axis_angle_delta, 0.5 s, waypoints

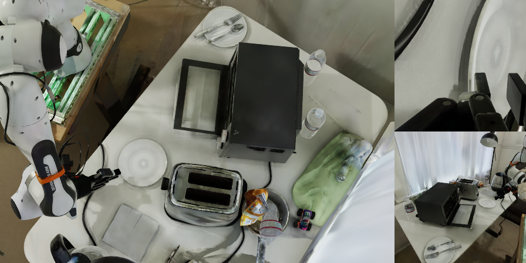R 344 -341 49, 49 66 -57, 34 45 82, 21. Camera 719 -508 1449, -12 28 -95, 92 38 0

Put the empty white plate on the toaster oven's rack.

position: 0.2 -0.1 -2.5; rotation: -0.96 0.28 -0.01 0.5; gripper: 2.2
